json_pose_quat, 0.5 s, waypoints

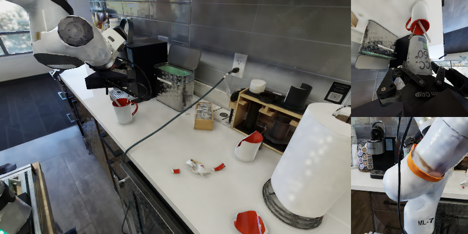R 503 159 287, 47 69 -55, -84 54 -3, 82. Camera 253 -557 534, 52 65 -56, 79 -62 1
{"arm": {"position": [0.503, 0.159, 0.287], "rotation": [0.425, -0.427, 0.769, 0.216], "gripper": 0.082}}

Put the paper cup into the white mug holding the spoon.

{"arm": {"position": [0.511, 0.186, 0.270], "rotation": [0.403, -0.433, 0.774, 0.227]}}
